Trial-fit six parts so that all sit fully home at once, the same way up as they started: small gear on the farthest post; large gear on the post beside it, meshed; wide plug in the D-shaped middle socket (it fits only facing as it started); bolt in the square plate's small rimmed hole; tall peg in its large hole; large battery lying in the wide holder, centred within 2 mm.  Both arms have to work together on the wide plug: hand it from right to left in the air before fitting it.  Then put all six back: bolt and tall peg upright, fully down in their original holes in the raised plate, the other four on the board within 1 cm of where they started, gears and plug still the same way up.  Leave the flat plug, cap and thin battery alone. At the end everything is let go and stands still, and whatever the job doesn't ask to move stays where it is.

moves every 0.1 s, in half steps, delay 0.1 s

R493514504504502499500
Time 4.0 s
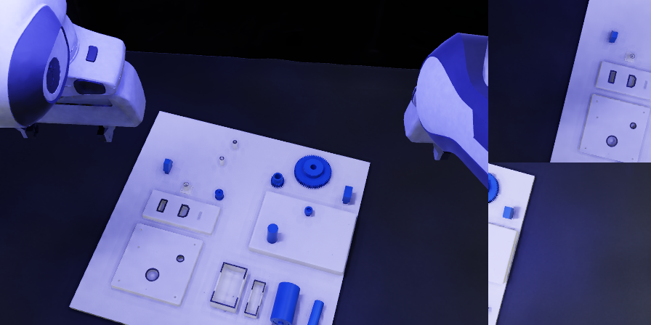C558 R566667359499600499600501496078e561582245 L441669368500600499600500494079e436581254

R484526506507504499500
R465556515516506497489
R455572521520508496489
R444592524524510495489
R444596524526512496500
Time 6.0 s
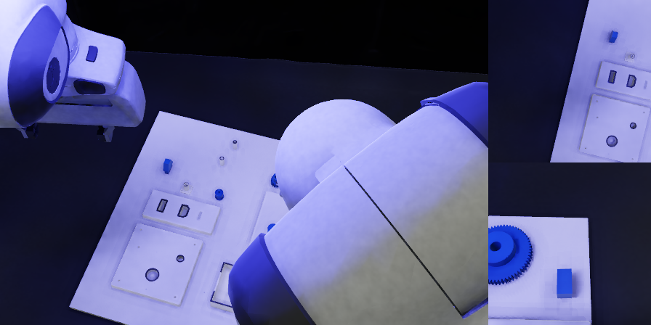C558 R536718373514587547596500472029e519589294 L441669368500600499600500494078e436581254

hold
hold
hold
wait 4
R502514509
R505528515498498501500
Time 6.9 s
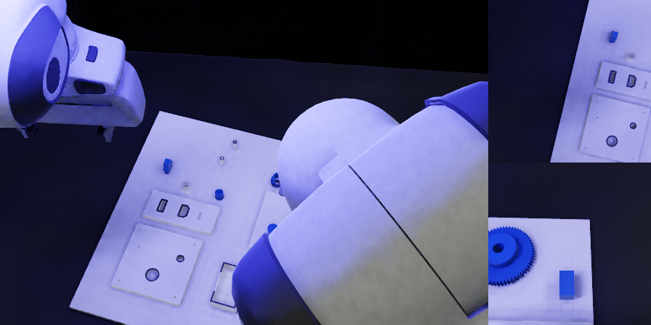C558 R535718373514587547596500472029e518590295 L441669368500600499600500494078e436581254

R509552529
R510568539500496500500
R506566534
R502556527
R499532514500500503495
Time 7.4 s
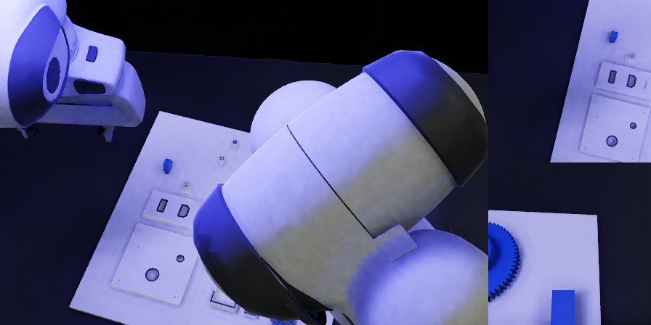C558 R538731381514587547597499474029e512601310 L441669368500600499600500494078e436581254

R501524510500500503495
R501512504
R499508498
R499504498
R499504498
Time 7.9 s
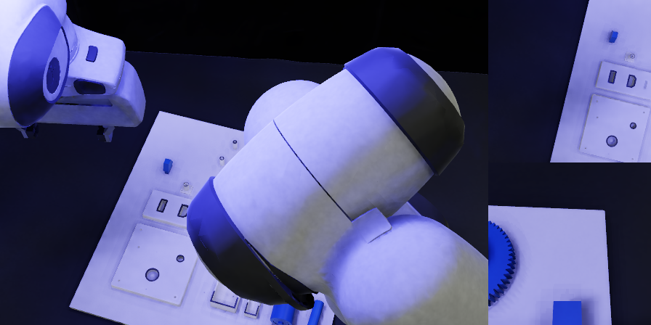C558 R538735383513587547597500474023e510605315 L441669368500600499600500494078e436581254

hold
hold
hold
hold
hold
hold
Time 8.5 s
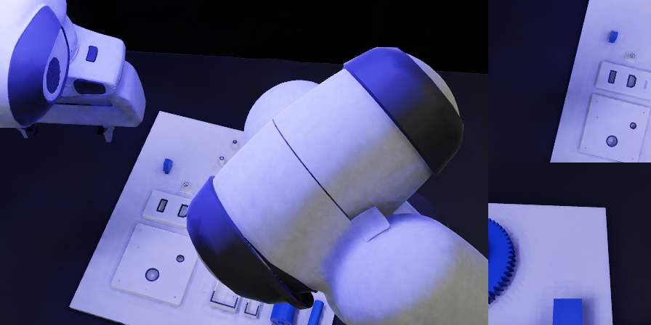C558 R538735382512587547597500474023e510605315 L441669368500600499600500494078e436581254

hold
R500500500500500500487
R500500500500500500487
R500500500500500500494
hold
hold
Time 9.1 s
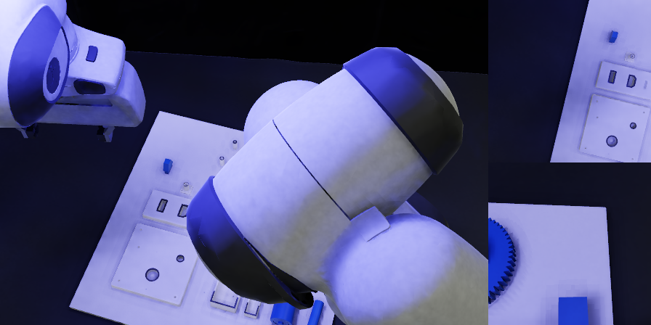C558 R538735382512587547597500474012e511604314 L441669368500600499600500494078e436580256

hold
R500482500500498500488 L512506511496498498500
R500464500500496500488 L525510523492496499500
R495426497500486500489 L553522549483492499490
R488406492499478498490 L570526566477488498490
R454418484497474500490 L582532580472486495489
R424442476497472500490 L582530582470486496500
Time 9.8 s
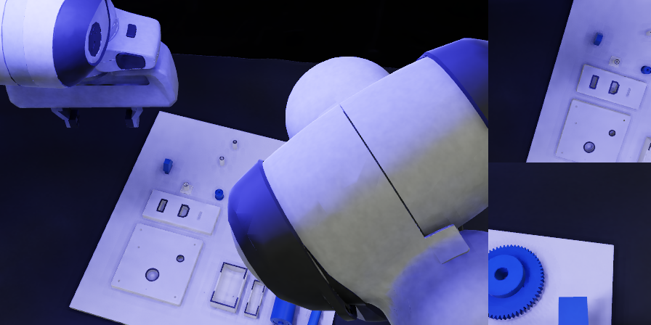C558 R535721382506587549599501487011e519593307 L452674378502599486600498501064e438576275

R394472473499472498490 L585532580470484496486
R390486471500474497490 L590534576469484498495
R387492474500474497490 L591548541464482495484
R387490476500474500490 L591558511458480494494
R394492475500478500490 L569558464464482495486
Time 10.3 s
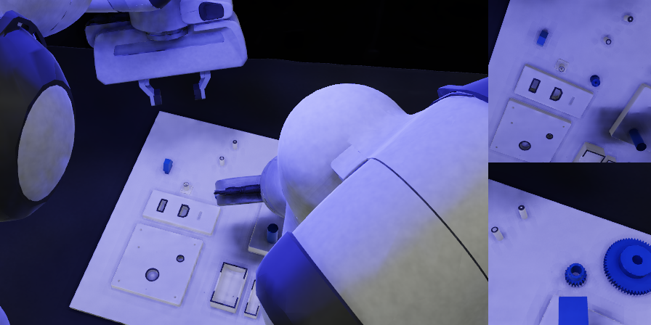C558 R507714376494587548599500513011e522586293 L475685392509590458598498517040e444579311

R401492477500478500490 L548550440470484496500
R430496484499484498490 L523530441482488497494
R454498490499490498490 L513520460489494499500
R486498496 L507506486
R495500497 L506502495
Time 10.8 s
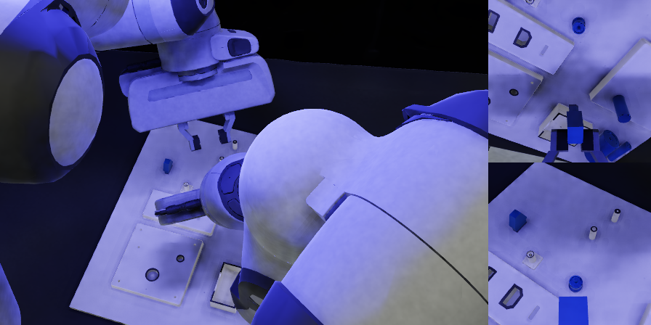C558 R488713372487587547596500528011e521587289 L484695381516580442596500527029e446582319

hold
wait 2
L502514496
L503526492498498501500
L506552482498496504500
L509566477497494505500
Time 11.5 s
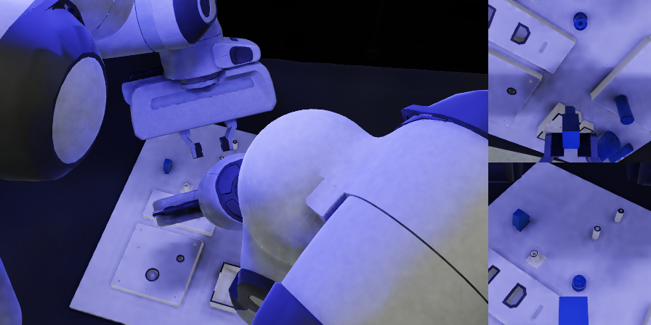C558 R488713372487587547596500528011e521587289 L484699380516579441596502528029e447583321

L507562478
L504546486
L500526494500500500491
L502518496500500500491
L503512497
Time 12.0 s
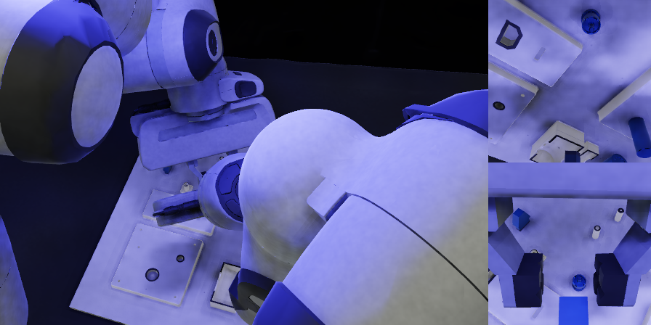C558 R487713371487587547596500528011e521587289 L485711376516579440595504530019e449585325

L502506499500502500505
hold
hold
hold
hold
L500500500500500500490
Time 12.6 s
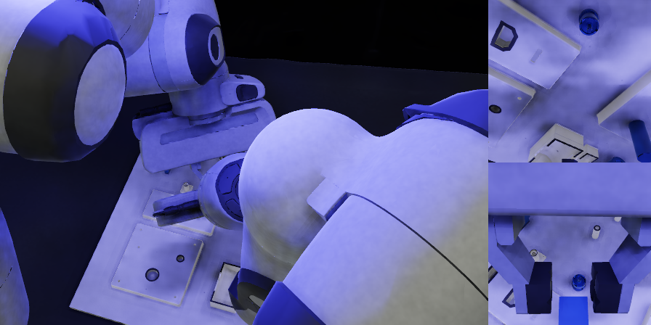C558 R488713372487587547596500528011e521587289 L486712375515579440595504530019e449586326

L500500500500500500490
hold
hold
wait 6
R500498500500500500514 L500500500500500500488
R500498500500500500511 L500500500500500500488
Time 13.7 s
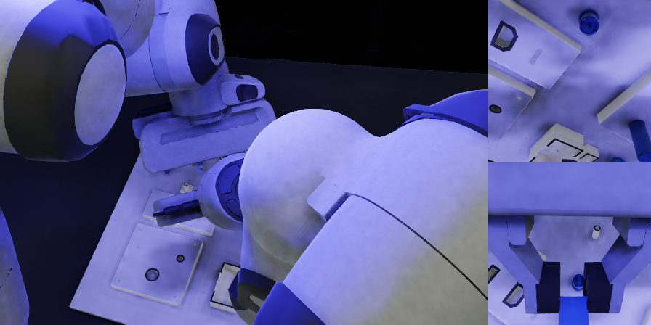C558 R488713372487587547596500528011e521587289 L486712375515579440595504530011e449586326

R503484492500500500518 L500500500500500500489
R506472482500500500506
R511456464484510500508 L491504502501506502490
R516450457470520499500 L483508504500512503490
R527468442459526498506 L469516511500524506490
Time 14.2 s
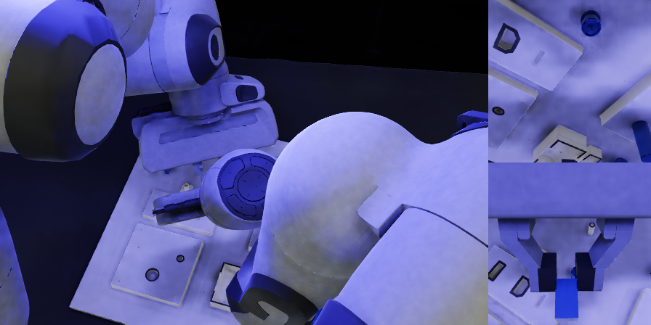C558 R489706367488590543597502524029e529582284 L485712375513579440596505527011e449586327

R540488433456530498500e586474471 L461522516501534507490
R552518402448536498506e561482460 L455528518501540510490
R561536381436542500505e554486464 L456532517501544510490
R569546372430544502506e547490472 L466540513499544511490
R566550369432542504500e536492477 L478546511502542511490
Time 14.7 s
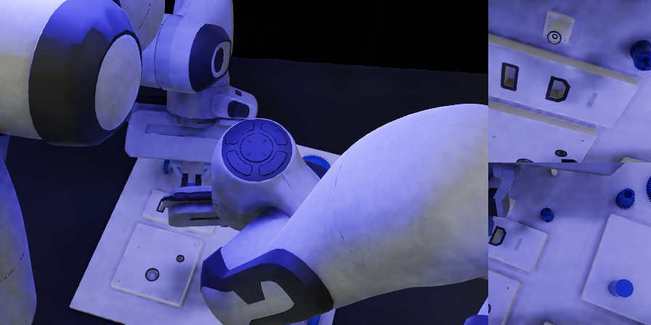C558 R497706355497598519600503502036e544577280 L474719379487579441599512494011e451590332

R553540388443536504506e522496483 L491544505502534509490
R541524425463526503500 L495536504501526507490
R525512465480516501500 L495528504500512503490
R516512470486510502500 L497528505
R505504488496504501500 L497518503
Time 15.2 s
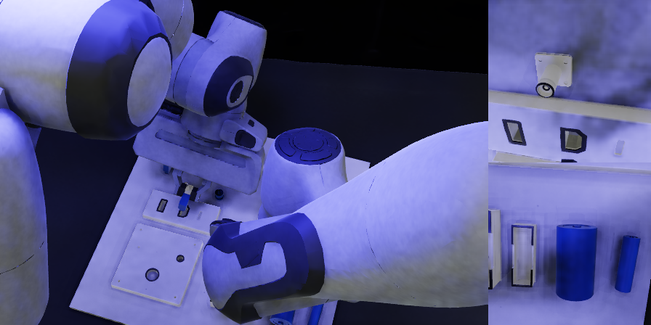C558 R509715333495598481597500475041e548576278 L472729380469578446594518471011e455595338

R500500494 L500506500
R497498503 L501496502
L501496502
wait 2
L500504500
L500512500
L500514500
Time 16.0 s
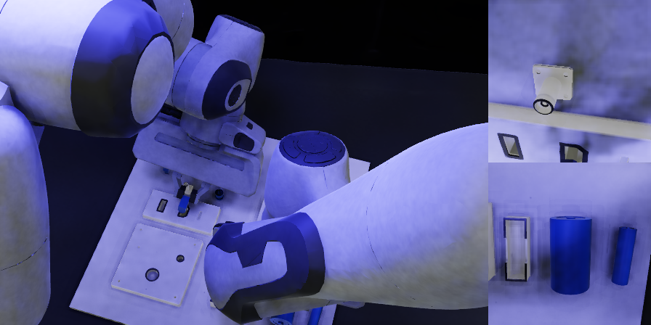C558 R509715332494598480597500474041e549576278 L472731380469578446594518472011e456597339

L501512502
L501506502
L503504500
L503504500499502498490
L503504500498500494490
